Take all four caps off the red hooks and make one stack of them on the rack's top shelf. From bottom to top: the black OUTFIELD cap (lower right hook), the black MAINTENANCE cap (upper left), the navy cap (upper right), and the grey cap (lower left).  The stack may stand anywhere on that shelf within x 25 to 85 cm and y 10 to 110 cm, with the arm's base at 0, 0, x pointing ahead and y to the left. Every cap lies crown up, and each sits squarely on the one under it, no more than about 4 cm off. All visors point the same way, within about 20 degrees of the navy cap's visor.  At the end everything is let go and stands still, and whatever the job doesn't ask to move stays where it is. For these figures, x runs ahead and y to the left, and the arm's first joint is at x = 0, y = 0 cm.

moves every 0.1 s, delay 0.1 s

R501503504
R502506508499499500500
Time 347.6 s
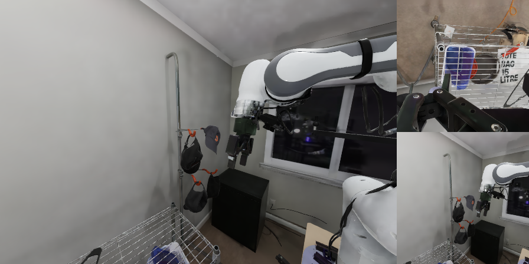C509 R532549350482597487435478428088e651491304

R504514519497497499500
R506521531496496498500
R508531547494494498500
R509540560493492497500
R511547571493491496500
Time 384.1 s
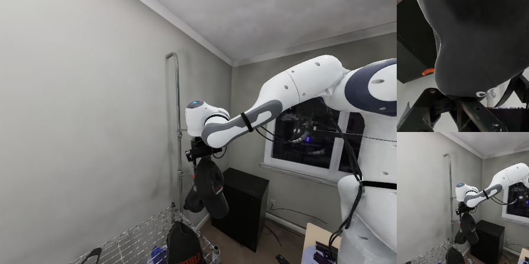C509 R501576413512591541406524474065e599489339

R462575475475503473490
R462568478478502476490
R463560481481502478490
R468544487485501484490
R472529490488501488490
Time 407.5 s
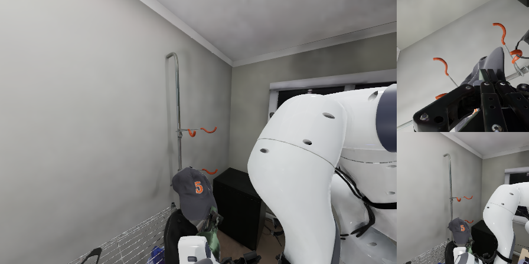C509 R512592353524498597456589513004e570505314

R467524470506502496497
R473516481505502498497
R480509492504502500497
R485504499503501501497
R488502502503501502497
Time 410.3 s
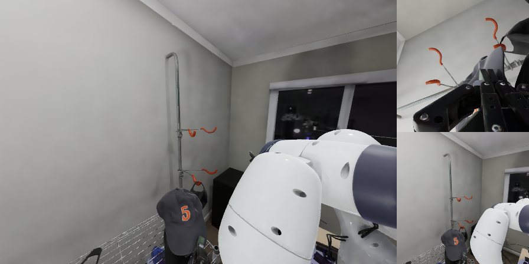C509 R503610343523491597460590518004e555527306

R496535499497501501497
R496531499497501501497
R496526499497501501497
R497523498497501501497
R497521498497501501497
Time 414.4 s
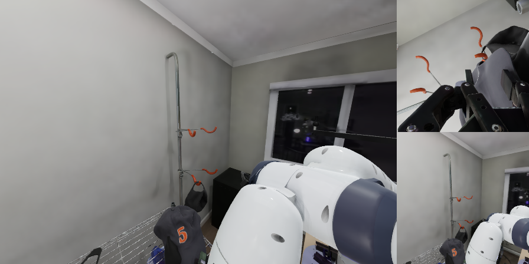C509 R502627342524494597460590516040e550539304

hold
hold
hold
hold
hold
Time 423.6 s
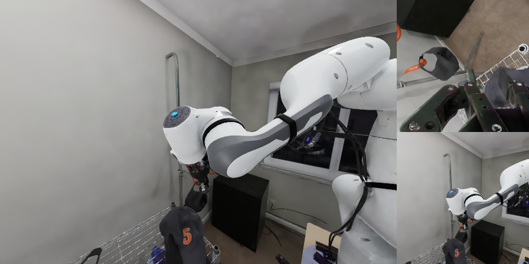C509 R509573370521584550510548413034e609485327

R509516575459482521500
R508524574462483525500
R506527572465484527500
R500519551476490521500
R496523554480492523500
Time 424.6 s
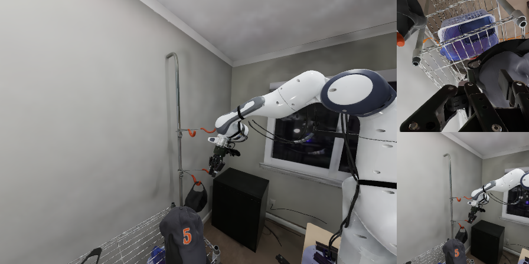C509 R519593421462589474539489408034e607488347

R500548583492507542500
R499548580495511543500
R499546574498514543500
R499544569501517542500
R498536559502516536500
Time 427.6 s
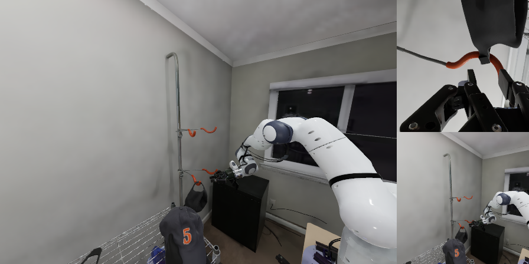C509 R519623462403521487515509402034e599521390

R471516503501500496500
R475515504501501496500
R478514505501501497500
R481513505501502497500
R486512505501502497500
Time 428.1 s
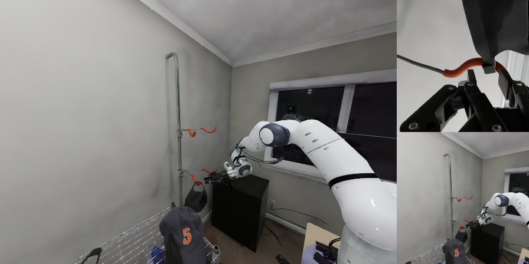C509 R509625461403522486517509402034e595523390

R488512505501502497500
R489511504501502497500
R489511504501502497500
R489511504501502497500
R489511503501502497500
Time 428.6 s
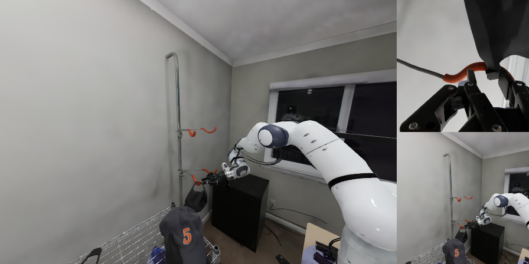C509 R505627460403522486516508402034e593525391

R489511503501501497500
R490510503501501497500
R492510504501502497500
R495509505501502497500
R497509505501502497500
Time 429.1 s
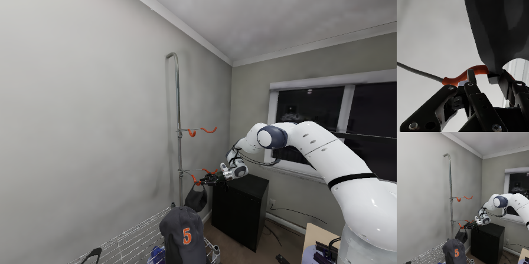C509 R502627460403522486516508402034e592526391

R498508504501502497500
R498508504501502497500
R498508504501502497500
R497507503
R498505502
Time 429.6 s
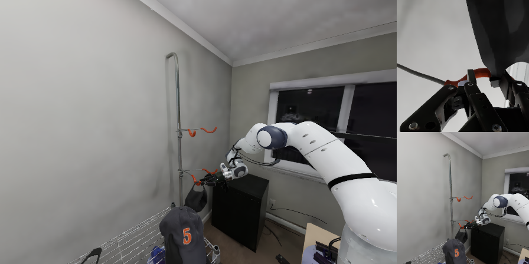C509 R502629461404523487515508402034e592526391

R498503501
hold
hold
hold
hold
R501499500500500500466
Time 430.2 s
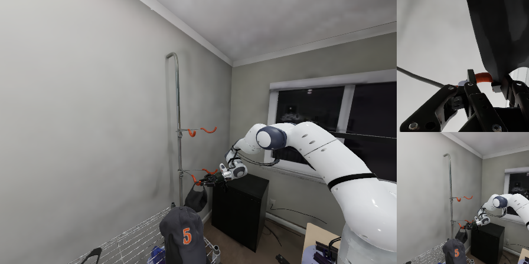C509 R501630461404524488515509402034e591527391

R501499500500500500466
R501499500500500500468
R501499500500500500478
R501499500500500500485
R501499500500500500485
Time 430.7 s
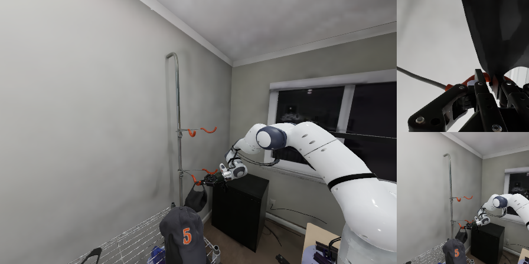C509 R501630461404524488515509402015e591527391

R501499500500500500485
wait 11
R501497499500501500490
R501494499500503499490
R503489499500506498490
R504483497499508498490
R503478492499506498490
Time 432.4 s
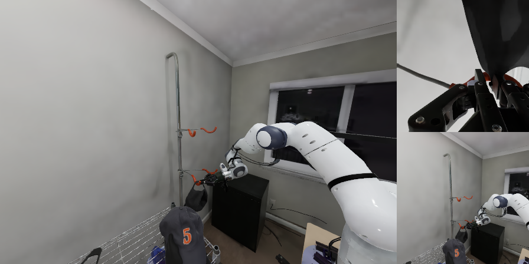C509 R502629463404525491512509401015e591526390

R503476488499504498490
R503475485
R504476484
R505478482
R507480480
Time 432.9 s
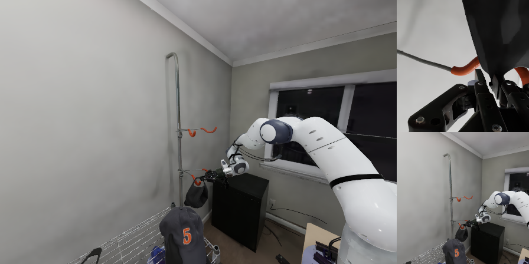C509 R502621462404526494508508401015e593519386

R508483478
R509484477
R511487475
R512489474
R513490473
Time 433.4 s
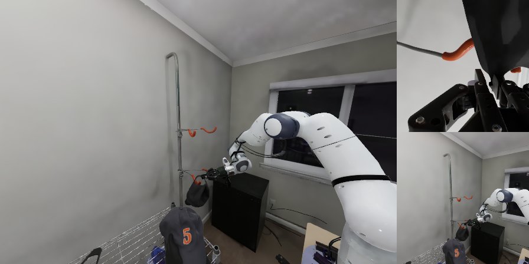C509 R505616457404526494508507401015e595513382

R514491472
R517489467
R520487463
R522482460502499499490
R524477458501499499490
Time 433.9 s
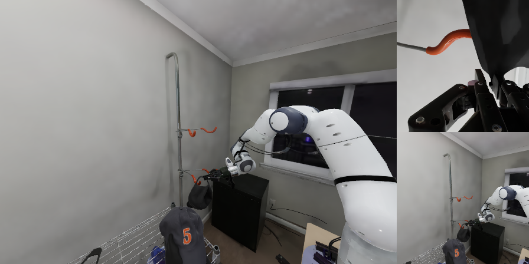C509 R509613449404526494507505400015e598506377

R523463459496496496490
R522452460491494494490
R520435461483491490490
R518422462478490488490
R517415461474489487490
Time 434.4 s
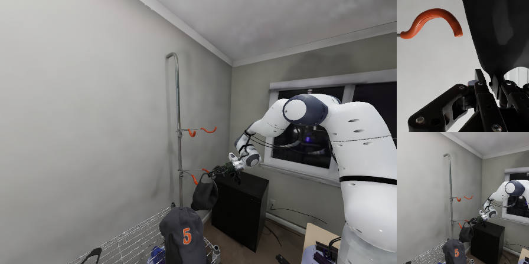C509 R515600439406531486512493401015e604497366

R516414460472489487490
R512423459470490486490
R507434461468491486490
R498451462467492485490
R492466463467494485490
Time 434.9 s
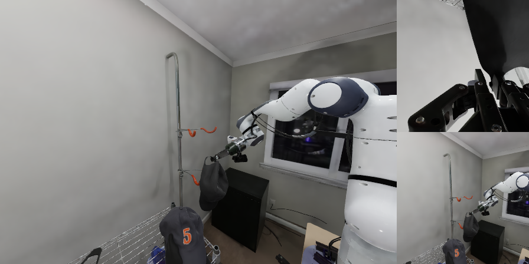C509 R518570427414536464518456412015e613488353

R483485464467496484490
R476497464467498484490
R468512464467500483490
R462523465467502483490
R455535467467504484490
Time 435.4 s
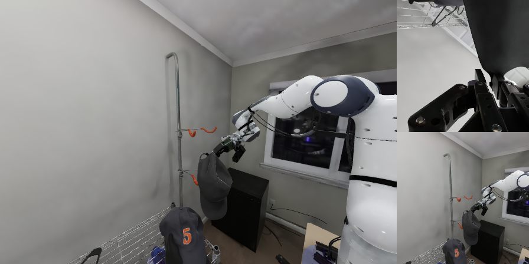C509 R511565414421535450505422438015e611488352

R449543470467507485490
R446549472468509484490
R445552473469510484490
R451546476472509486490
R457540479476508487490
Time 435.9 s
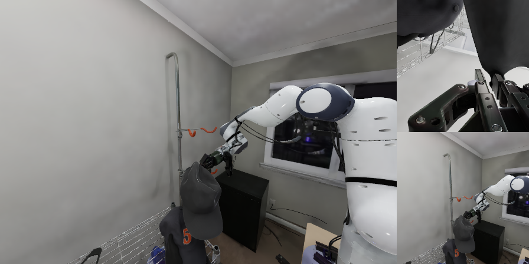C509 R493580402422530444483405473015e602492357

R468528487482506491490
R475518493487505493490
R484508499492503496490
R489503502495502498490
R492500503497501499490
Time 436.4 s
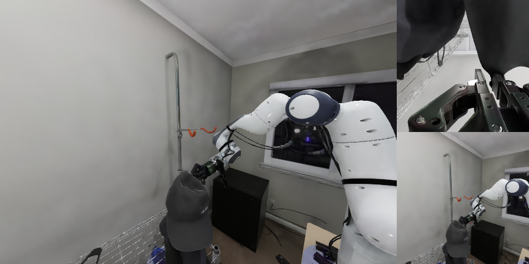C509 R485590396422527444472404492015e595496361

R493500502
R494500502
R494501501
R494501501
R495501500
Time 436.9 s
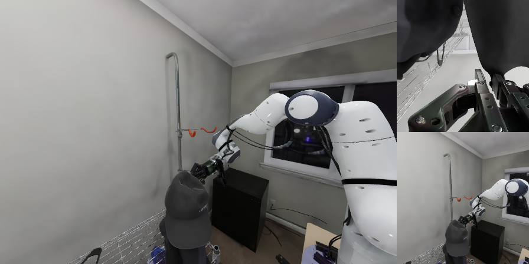C509 R484590397422527444471404494015e595497361

R497501500
hold
hold
hold
hold
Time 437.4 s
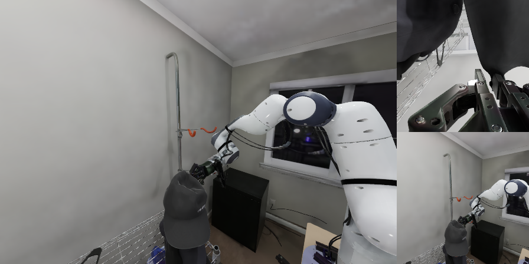C509 R482590397422527444471404495015e594498362

R498503499
R496507499501499501490
R489519498503496500490
R484529498505494500490
R481539498506490498490
R483544497507488497490
R488538499507488497490
R492534500506489497490
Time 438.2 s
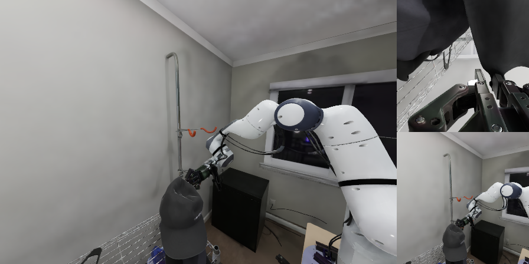C509 R476600395427530439469405491015e588504366

R496529501506489497490
R498525500506490498490
R500519500505491498490
R501516499504492498490
R502515498503493499490
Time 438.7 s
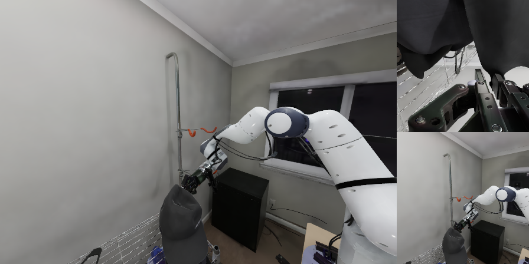C509 R473608396432535435467407484015e582510370

R503514498503493499490
R504513497502494499490
R505513497502494499490
R505513497502493498490
R505512497503493498490
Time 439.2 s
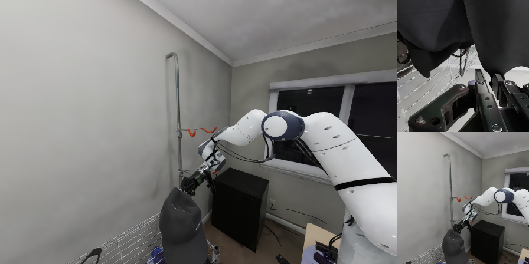C509 R472611396434536434466407483015e581512371

R505509497502494499490
R506506497502495499490
R506504497501495499490
R507504497501496499490
R507504497501496499490
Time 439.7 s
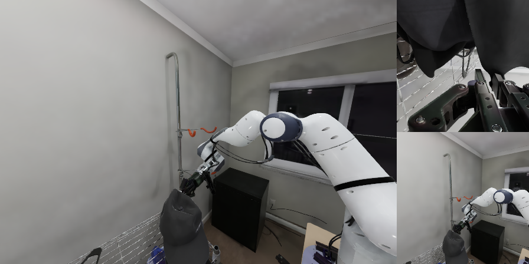C509 R472613396436537433466408481015e580514372

R506503497501496500490
R505501498
R503499499
R502499500
R502499500
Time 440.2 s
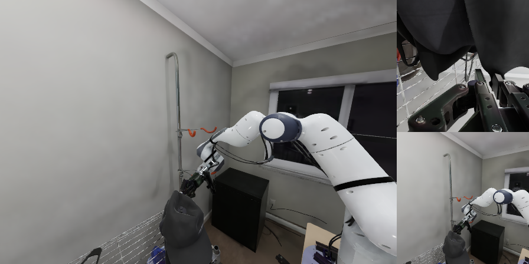C509 R473614395438539431466408479015e579514372

R502499501
R502500501
hold
R501500500500500500530
R500500500500500500530
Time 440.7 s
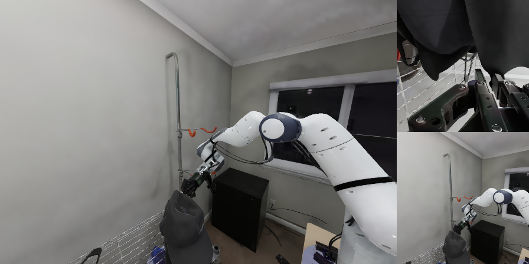C509 R474614395438538431466408479015e580514372

R500500500500500500529
R500500500500501500520
R500500500500501500512
hold
hold
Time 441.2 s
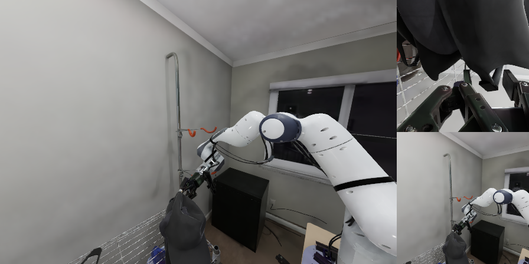C509 R474614395439538431467408479044e580514372

hold
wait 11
R499499500500500500460
R499499500500500500460
R499499500501500500460
R499499500501500500468
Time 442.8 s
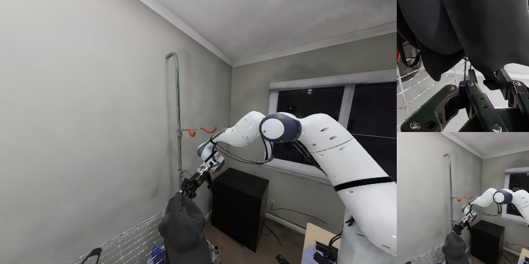C509 R474614395438538431466408479028e580514372

R500499500500500500478
R500499499500500500486
hold
hold
hold
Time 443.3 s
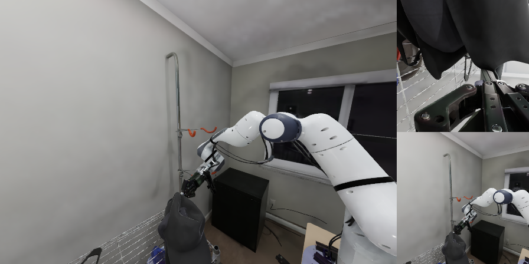C509 R474614395438538432466408479001e580514372

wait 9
R500501499500500500540
R500501499500500500540
R500500500500500500540
R500500501500500500535
R500499502501500500527
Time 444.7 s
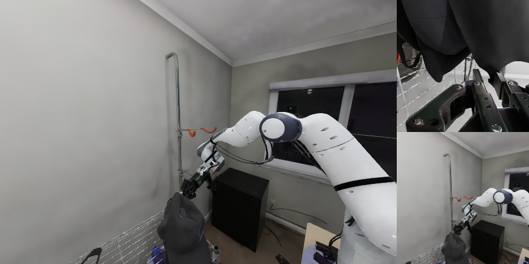C509 R474614394438538431466408480025e580514372

R500499503501500500518
R500499504501500500510
R500499503
R500500503
R500500503
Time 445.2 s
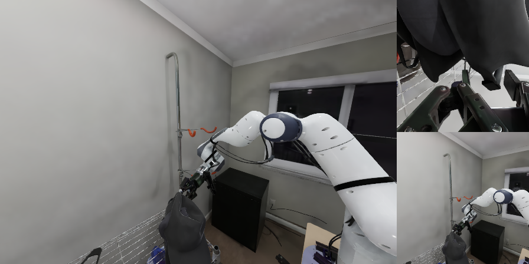C509 R474614394438538431466408479048e580514372

R500501503
R500501502
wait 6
R503499504
R506497507
R514492515
R522486520
R531479521
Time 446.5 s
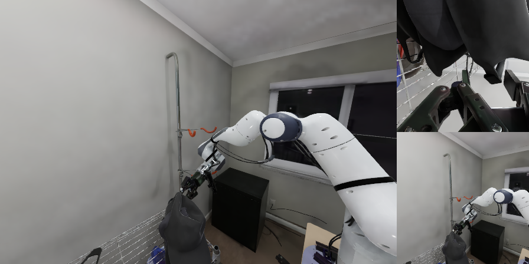C509 R476614398438540433466409478048e581513373

R536474518
R536473513497498501500
R527480504497498501500
R524483498497499500500
R521486494497499500500
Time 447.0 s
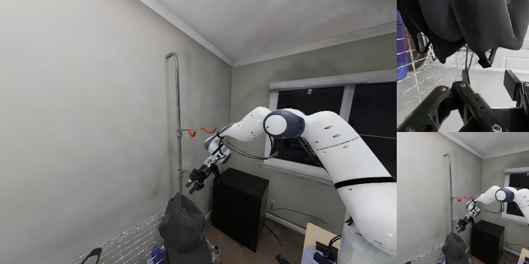C509 R486607408437540433466409477048e586510374

R521487493497498500500
R521487494497498500500
R519487494497498500500
R517488494496499500500
R513491493496499500500
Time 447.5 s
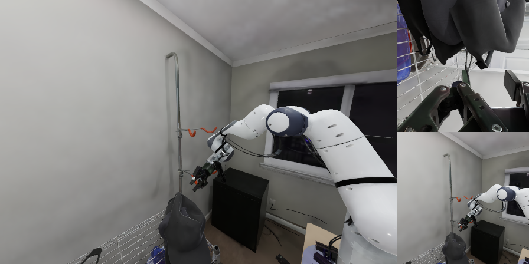C509 R490604409438541433466409477048e588508373

R513491493497499500500
R513491493497499500500
R514490493497499500500
R513490493497499501500
R511491492497498501500
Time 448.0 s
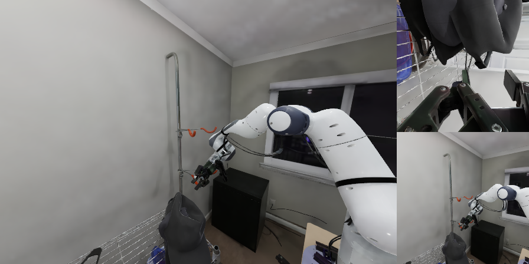C509 R493603410437541433466409477048e590507373

R509493491497498501500
R508494491497498500500
R507495491497498500500
R507495491497499500500
R506495493
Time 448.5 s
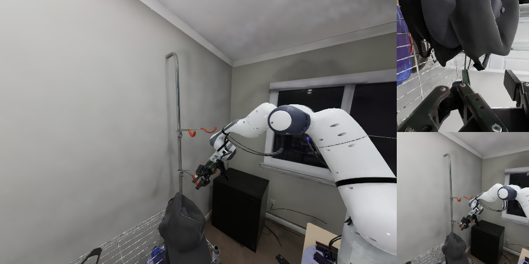C509 R494602409438540432466409477048e590507373

R504496496
R502497498
hold
hold
hold
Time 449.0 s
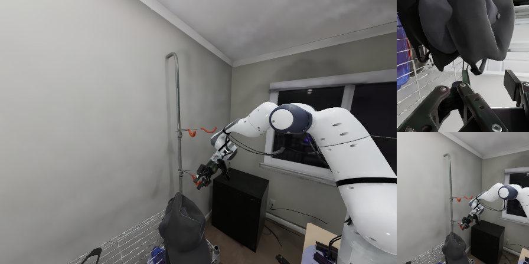C509 R496601408438539432466408479048e591506372

hold
hold
hold
hold
hold
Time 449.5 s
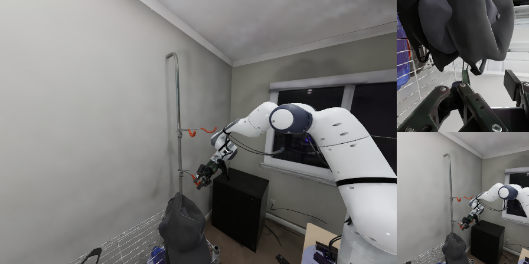C509 R496601408438539432466408479048e591506372

hold
hold
hold
hold
hold
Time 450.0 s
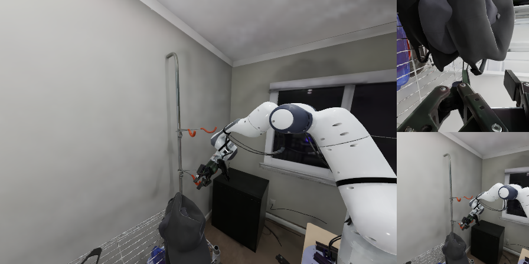C509 R496601408438539432466408479048e591506372

hold
hold
hold
hold
hold
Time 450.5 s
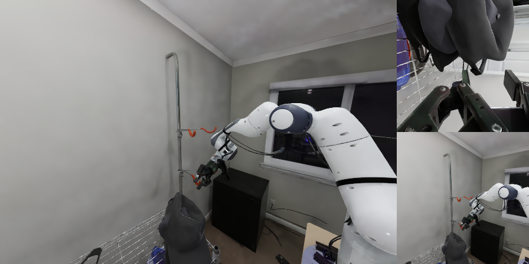C509 R496601408438539432466408479048e591506372

done
